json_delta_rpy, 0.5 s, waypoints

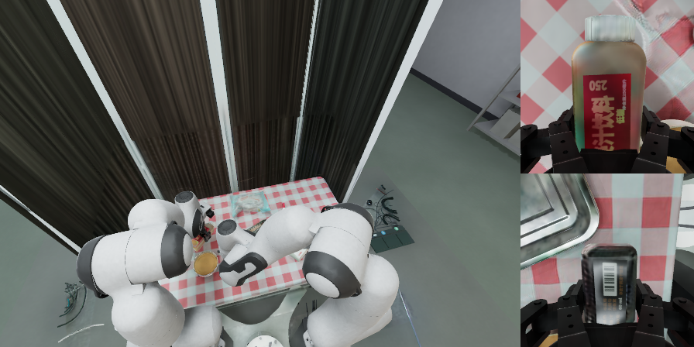R 268 114 92, -5 2 -100, -99 -15 4, 44. L 430 276 95, 1 0 -100, -59 -81 -1, 54. Camera -117 9 1115, 68 -4 -73, -7 -100 -1

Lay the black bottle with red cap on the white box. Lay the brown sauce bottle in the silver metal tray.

{"right": {"position": {"x": 21.8, "y": -95.2, "z": 38.1}, "rotation": {"roll": -1.0, "pitch": -2.6, "yaw": 9.5}, "grip": 0.04}, "left": {"position": {"x": -6.1, "y": -44.2, "z": 8.7}, "rotation": {"roll": -0.1, "pitch": 0.3, "yaw": -2.5}, "grip": 0.16}}
